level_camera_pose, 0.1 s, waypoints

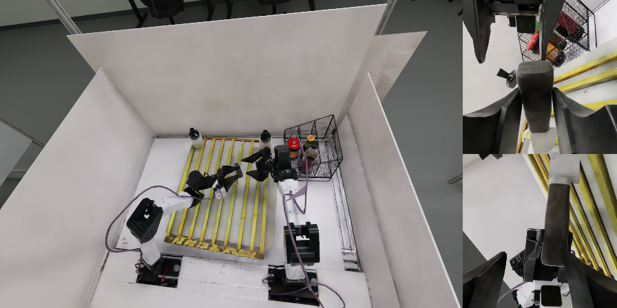R -47 820 439, -71 48 51, 21 84 -51, 67. L -96 855 426, 99 -8 12, 13 79 -59, 33. Camera 1064, -12 84 52, 99 14 0
R488705360429548551521584449067 L476714356599492512513579441033

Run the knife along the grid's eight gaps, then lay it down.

R488705360429549551522584450067 L478706355598482508519584448000
